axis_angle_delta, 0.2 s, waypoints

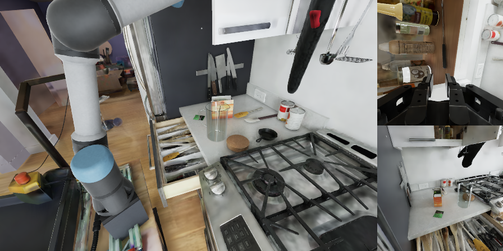R 755 23 653, 81 -33 -48, -47 12 -87, 21. Camera 40 -488 553, 50 67 -55, 76 -65 -9

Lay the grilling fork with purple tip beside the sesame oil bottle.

done
